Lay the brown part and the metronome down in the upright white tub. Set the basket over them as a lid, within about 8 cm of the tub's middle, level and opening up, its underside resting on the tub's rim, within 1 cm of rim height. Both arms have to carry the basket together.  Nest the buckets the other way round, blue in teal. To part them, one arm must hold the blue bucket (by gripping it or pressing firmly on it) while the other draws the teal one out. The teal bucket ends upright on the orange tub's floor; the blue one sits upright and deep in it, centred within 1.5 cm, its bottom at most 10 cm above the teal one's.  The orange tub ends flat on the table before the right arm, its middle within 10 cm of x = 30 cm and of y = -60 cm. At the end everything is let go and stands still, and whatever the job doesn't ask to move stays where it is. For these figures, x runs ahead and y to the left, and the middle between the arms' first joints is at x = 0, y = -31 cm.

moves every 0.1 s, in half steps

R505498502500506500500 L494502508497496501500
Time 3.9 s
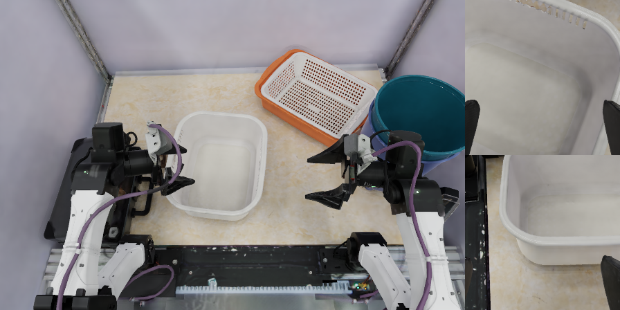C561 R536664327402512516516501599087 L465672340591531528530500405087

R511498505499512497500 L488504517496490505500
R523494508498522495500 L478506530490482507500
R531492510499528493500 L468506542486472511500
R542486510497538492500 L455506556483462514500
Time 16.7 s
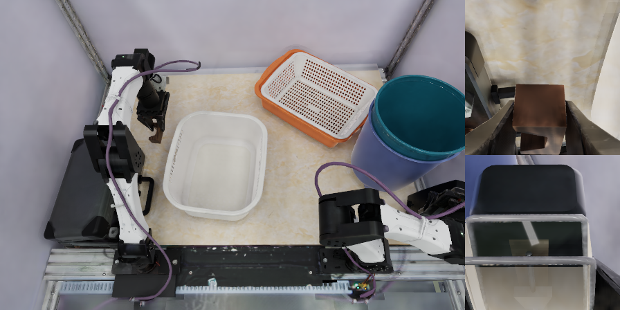C561 R635698328533523591594504465063 L430706392506600506599495489031

R499490502 L502434457508518501490
R495500502 L512442455504514500490
R495500502 L519440449505512498490
R497502503 L531434446506510496490
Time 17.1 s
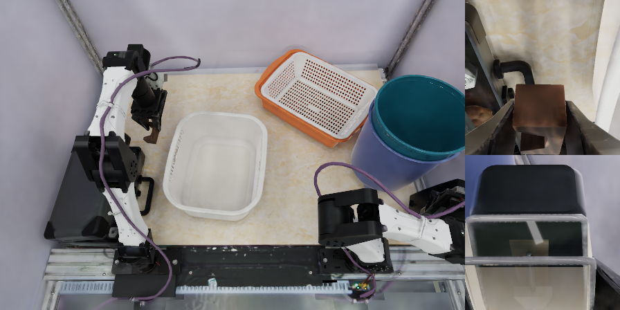C561 R635696328534522591594501465063 L431694384506599511598496482031

R497502503 L543434445510510493490
R497502503 L547444449508508493490
R497504501 L557460447504504491490
R497504501 L563472447502502490490
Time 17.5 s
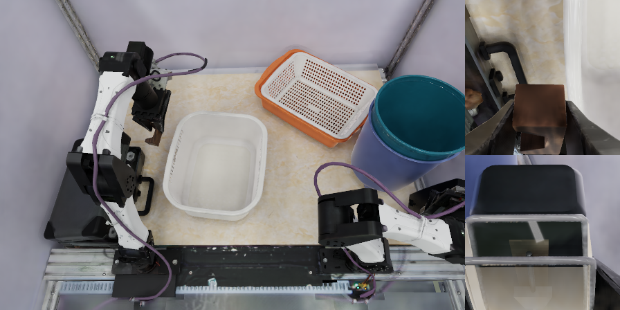C561 R635696328533522592594502466063 L438684375509598517597495476031

R500504500 L571480444500500489490
R498494499497502503490 L573488441498502490490
R496484498494506504490 L574494439497504492490
R496476498491508505490 L564502446494504495490
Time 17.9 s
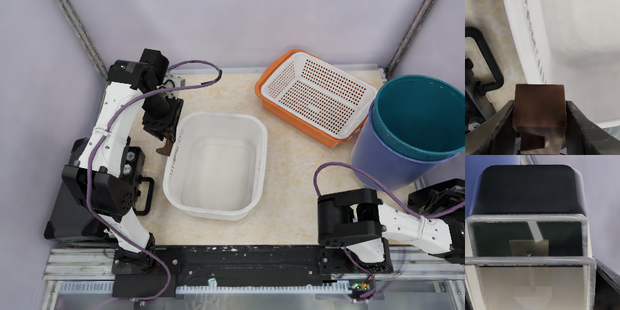C561 R634696328532522592594502466063 L448681365513598516596492472031

R492452494487514505490 L564520450493506497490
R492434490480520504490 L562534456492508499490
R489432491480522506490 L558542458493508501490
R474434488477524512490 L557552471497512501490
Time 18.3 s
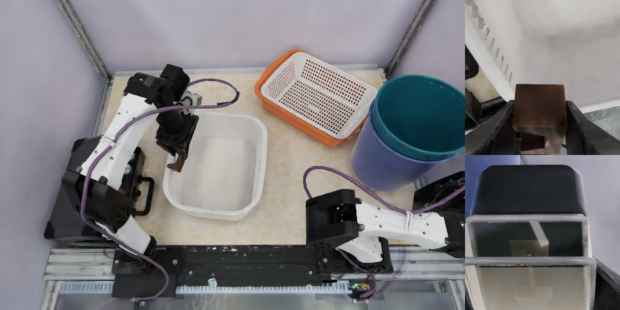C561 R632685328537525589592497462063 L457685354513599508593491465031

R465440486477528518490 L555560481502512501490
R460442482476530520490 L552566486502512501490
R453442483475530517490 L545576492505514504490
R449446481477528518490 L540580498507516503490
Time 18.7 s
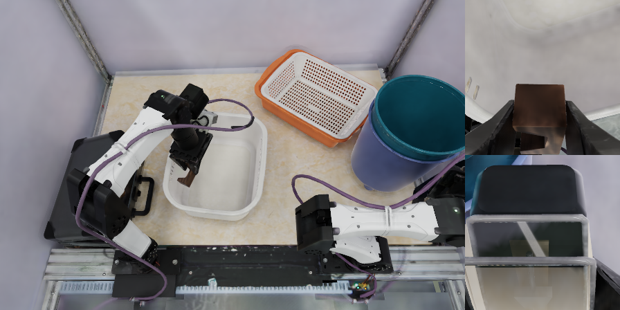C561 R626673328543533584589496455063 L463695347511599504590492456031

R446450480477528518490 L535588500509518504490
R463470479481526518490 L526562510510512502490
R460470482481522518490 L524564515513516501490
R455468484483518519490 L521568516514518502490
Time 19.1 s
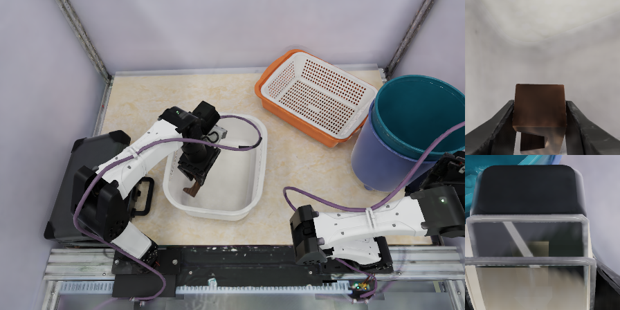C561 R617665328545540580587498452063 L466706344509600504586494450031

R445456486482516516490 L520584509513522506490
R442452493483510519490 L516592507513526506490
R439460499483504523490 L515594511514526502490
R463482494484508521490 L511570520513520499490
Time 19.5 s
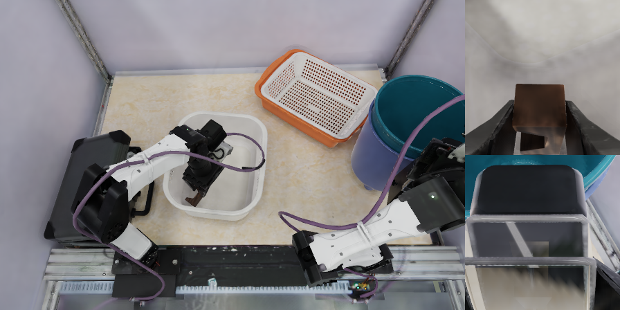C561 R605656331537545581591502458063 L466719340506600504581498441031

R470490498485508524490 L513562525513514499490
R473492501482506525490 L518556532512508497490
R464482508482500525490 L515560529510506498490
R461476513482496525490 L512562523506506501490
